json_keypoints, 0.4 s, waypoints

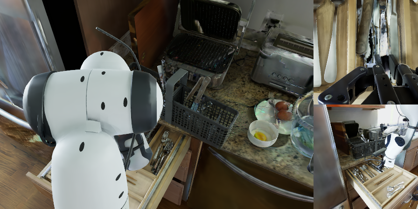R 466 130 -73, 46 -17 -87, -22 -97 7, 17. Camera -51 -112 866, 63 17 -75, 27 -96 0
{"arm": {"points": [410.5, 150.1, 31.0, 470.3, 147.9, -74.7, 462.0, 111.5, -72.0]}}

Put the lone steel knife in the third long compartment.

{"arm": {"points": [412.5, 150.5, 22.6, 471.8, 139.8, -81.6, 467.4, 120.3, -80.2]}}
